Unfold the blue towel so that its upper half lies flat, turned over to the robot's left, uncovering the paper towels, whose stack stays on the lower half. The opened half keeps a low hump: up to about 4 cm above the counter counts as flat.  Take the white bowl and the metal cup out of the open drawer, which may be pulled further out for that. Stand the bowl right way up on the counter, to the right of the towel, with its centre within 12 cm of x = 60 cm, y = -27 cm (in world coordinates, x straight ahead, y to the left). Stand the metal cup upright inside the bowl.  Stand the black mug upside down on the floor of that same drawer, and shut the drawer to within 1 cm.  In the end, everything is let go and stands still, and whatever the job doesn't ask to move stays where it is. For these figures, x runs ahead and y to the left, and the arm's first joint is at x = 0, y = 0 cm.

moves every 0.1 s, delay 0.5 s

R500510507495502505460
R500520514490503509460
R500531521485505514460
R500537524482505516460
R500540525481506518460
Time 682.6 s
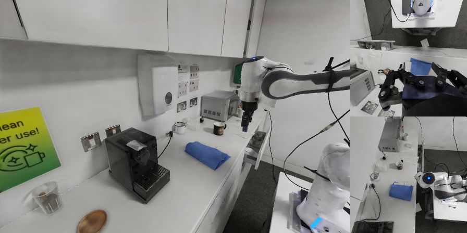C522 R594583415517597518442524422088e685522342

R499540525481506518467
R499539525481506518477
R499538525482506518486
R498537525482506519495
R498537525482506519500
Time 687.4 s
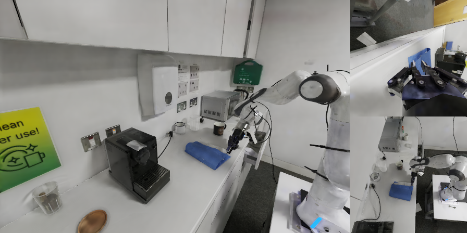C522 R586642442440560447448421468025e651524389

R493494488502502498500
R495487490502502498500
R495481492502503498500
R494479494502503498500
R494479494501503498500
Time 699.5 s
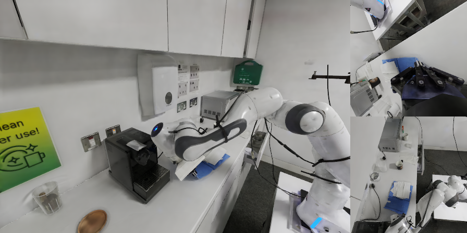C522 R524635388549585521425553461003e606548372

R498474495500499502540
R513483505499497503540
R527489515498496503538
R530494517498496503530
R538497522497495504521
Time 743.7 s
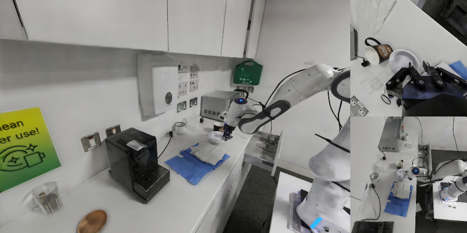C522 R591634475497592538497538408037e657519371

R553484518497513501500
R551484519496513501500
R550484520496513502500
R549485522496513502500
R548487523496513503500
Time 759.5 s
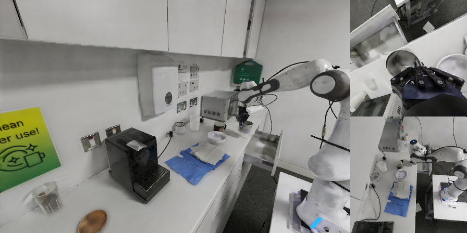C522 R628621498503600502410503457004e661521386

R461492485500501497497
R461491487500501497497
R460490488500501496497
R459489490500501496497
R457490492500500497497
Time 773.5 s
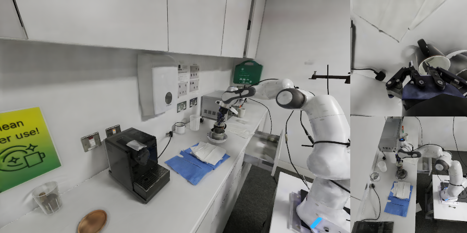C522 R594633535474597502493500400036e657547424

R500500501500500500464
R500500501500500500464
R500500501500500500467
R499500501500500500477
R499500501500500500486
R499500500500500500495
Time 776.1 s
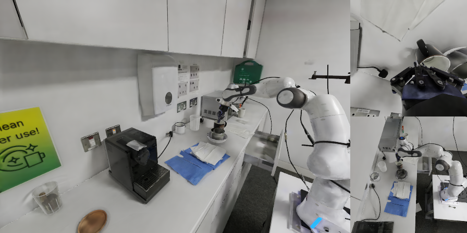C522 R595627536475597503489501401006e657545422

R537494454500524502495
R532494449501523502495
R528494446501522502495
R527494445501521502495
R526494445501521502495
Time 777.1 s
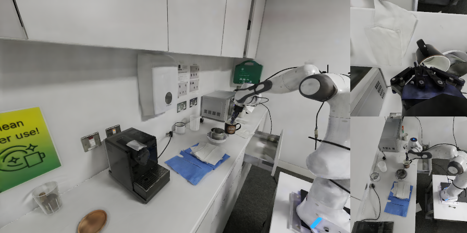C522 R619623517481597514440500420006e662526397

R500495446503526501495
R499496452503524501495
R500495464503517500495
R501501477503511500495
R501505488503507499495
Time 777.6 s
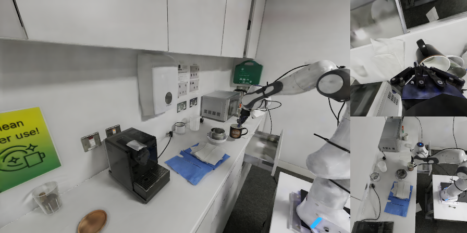C522 R627624500486597519419500442006e662520380

R500509494503504499495
R499506498503502499495
R498505501
R497503503
R496504504
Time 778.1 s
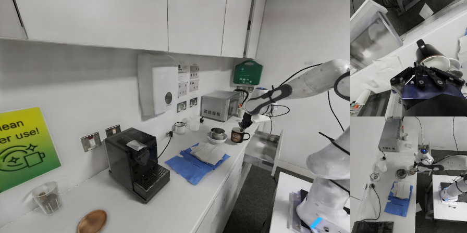C522 R626626485490597522407499464006e662518366

R495504505
R495505505
R496506506
R496504506
R496501506
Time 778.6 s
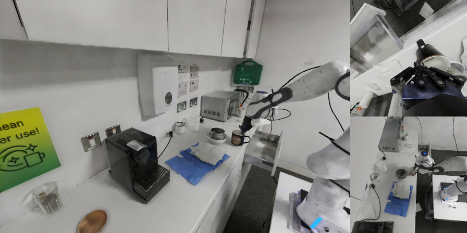C522 R626630483491597523406499467006e661518365

R496498505
R496498505
R496498505
R497498505
R499498504
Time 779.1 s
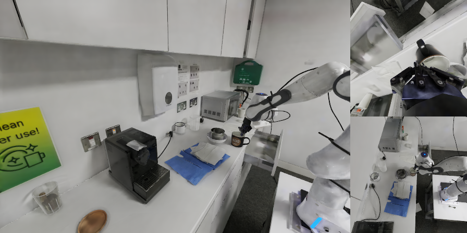C522 R626633483491597523406500467006e661518367

R500498504
R501498504
R501499503
R501499503
R500499502
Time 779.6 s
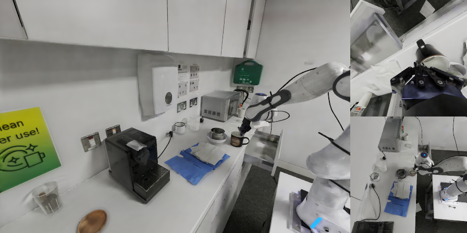C522 R625633483491597524406500466006e661518367

hold
hold
hold
hold
hold
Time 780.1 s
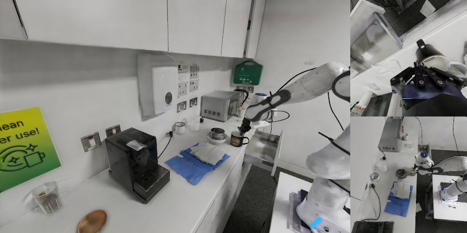C522 R626633484492597525406500466006e661518367

R500498499499500500540
R500497498499500500540
R502485495497502501540
R504476489494503502540
R506468483490506504540
R506462478487509506536
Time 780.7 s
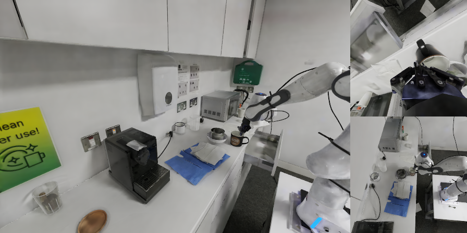C522 R625633484491596525406500466007e661518368

R506470476483511509527
R505480476480513511519
R504492477478514513510
R503499480477514514500
R501502482476514514500
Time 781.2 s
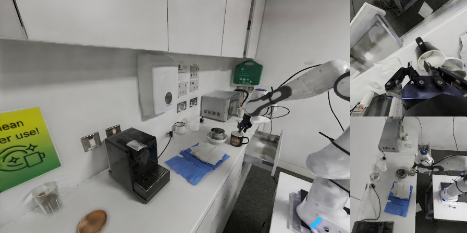C522 R626625484491597521405498469047e661518366

R499504484476514514500
R498504486476514515500
R497503486476514515500
R497502486476514515500
R497501486476515515500
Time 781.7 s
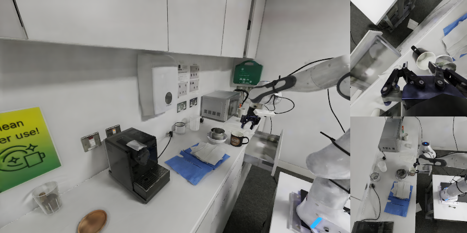C522 R630617477481598501402482487071e663518364

R497500487476515515500
R497500487476515515500
R497499487476515515500
R497499488476515515500
R497498488476515515500
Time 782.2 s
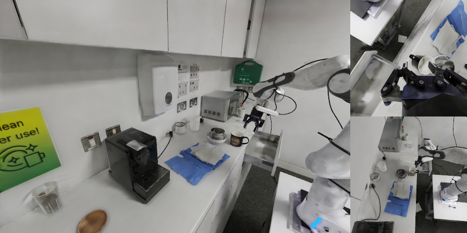C522 R632618472467593481406468509071e665518371

R497498489476515515500
R497498490477515515500
R497499491478516516500
R497500492479517517500
R498501492480518518500
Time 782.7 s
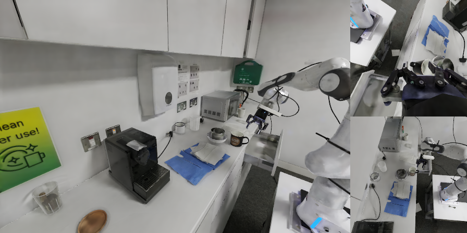C522 R634617467447577464417460538071e668520381

R498503492482519519500
R498505491483520519500
R497506491485521519500
R496506491486522519500
R496506492487522520500
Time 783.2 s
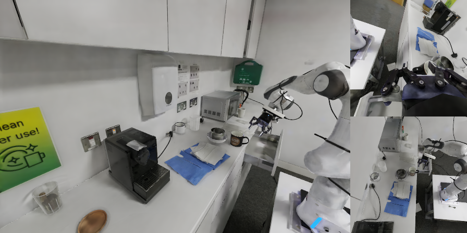C522 R635617464429556458432461562071e671522388

R497506492488522520500
R498506493488522520500
R499507493489523520500
R500507494490523521500
R500508494491523521500
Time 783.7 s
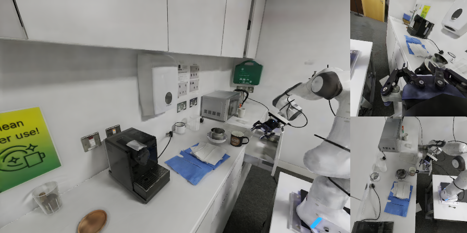C522 R637620463411533469457462582071e676524393

R501508494491523520500
R502508495491524520500
R502508495491524519500
R503508495490524519500
R502510497491525519500
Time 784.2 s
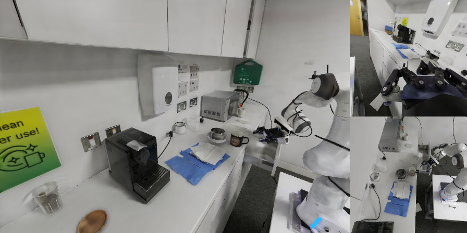C522 R638623461401509490488470595071e680526396

R501512499492526518500
R497517503494527517500
R493522506496528515500
R488527510497529514500
R485529512498528512500
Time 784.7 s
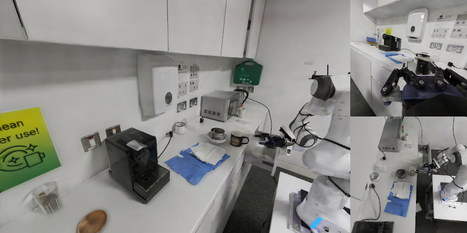C522 R639626460401489513514482597071e684528400

R488524508499521508500
R488516508499516505500
R490509510499512502500
R489503511499510501500
R490501508500507500500
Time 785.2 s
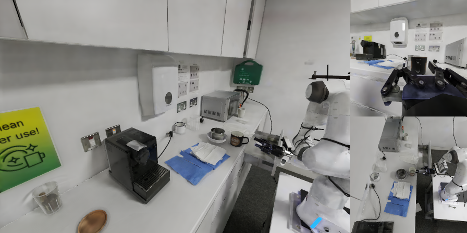C522 R636632463415471544548496588071e688535410

R491500505499506500500
R492501503499505499500
R492501503499504499500
R491501502499503498500
R491500503499503498500
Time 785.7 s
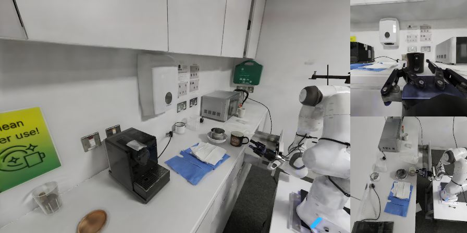C522 R632636468425466556560500580071e688542418

R492500503499503498500
R494500502499503498500
R496501500499503498500
R497502499498503498500
R498502499498503498500
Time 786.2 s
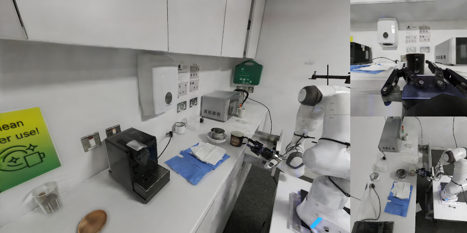C522 R629635470427464558562500579071e687542418

R498502499498503498500
R497502497498502498500
R498501496
R500500496
R502500497
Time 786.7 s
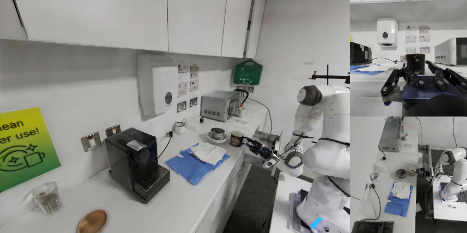C522 R627635471427464558562500578071e686542418

R502500499
hold
hold
hold
hold
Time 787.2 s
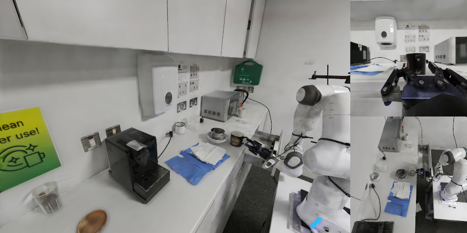C522 R626635471428465560564501577071e685542418

hold
R500501500500499500460
R500501500500500500460
R500501500500500500460
R500501500500500500460
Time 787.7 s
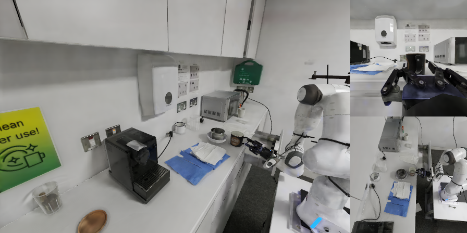C522 R627635471428466560564500577071e684540417

R500501500500500500460
R500501500500500500461
R500501500500500500470
R500501500500500500479
R500501500500500500482
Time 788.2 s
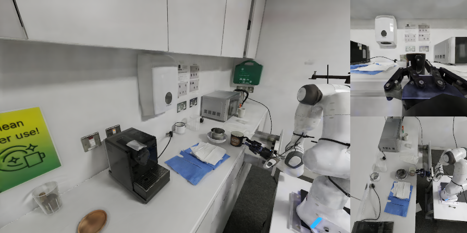C522 R627635471428466560564500577045e684540417

R500501500500500500482
R500501500500500500482
hold
hold
hold
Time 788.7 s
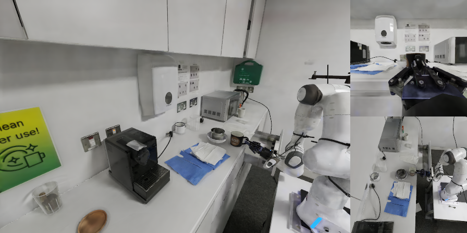C522 R627635471428466560564500577018e684540416

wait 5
R500489500
R500477501
R508466501501498496490
R515455501501497491490
R526448500502496486490
R533444497503495482490
R537446496503493479490
R538451496503493477490
R537458499503493476490
R534465503503493475490
R532472508503493475490
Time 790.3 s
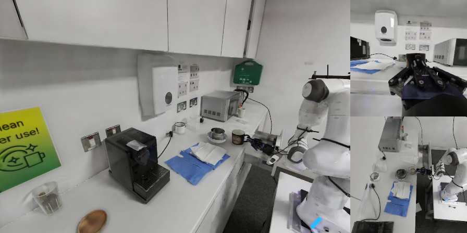C522 R631630473423475559562493578018e682532406

R530477512502493475490
R530481514502493475490
R531482516502493475490
R531483517502493476490
R532483517502493476490
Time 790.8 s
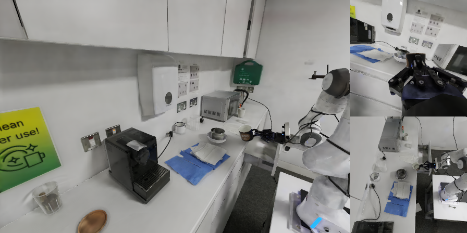C522 R645620475415499552550471582018e676520381

R531484518502493475490
R531485518502493475490
R530485518502493474490
R530485518502493474490
R530486519501494474490
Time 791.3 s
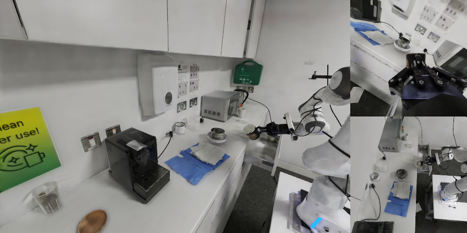C522 R655618480415525546533456584018e673518372

R530487520501494474490
R530490522502494474490
R530492523502494474490
R530495525502494474490
R530498527501494474490
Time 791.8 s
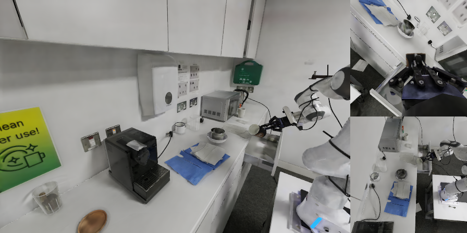C522 R668617487426554540506445583019e672518369

R530502530501494475490
R530506532501494475490
R530510535501494474490
R531512537502494474490
R530514539502494474490
